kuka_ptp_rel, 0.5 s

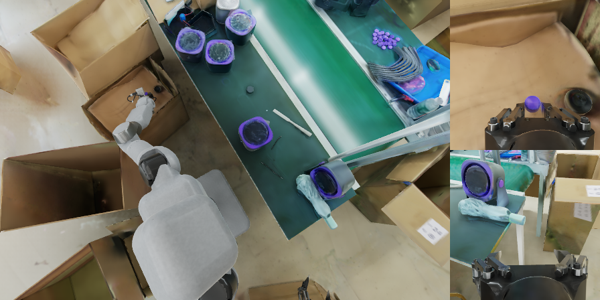R joints -133 52 110 123 49 -34 -53, 291 -445 161, 74 31 -60, 38 -92 -1, 88. L joints 84 -46 -46 -36 -89 5 -15, 29 890 -317, 7 67 -74, 100 -10 0, 25. Camera 134 -4 1133, 11 19 -97, 87 -50 0

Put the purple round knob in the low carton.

L: PTP_REL {A1 -2.84, A2 -0.26, A3 1.35, A4 3.74, A5 1.10, A6 -0.39, A7 1.81}
L: GRIP(0.0)
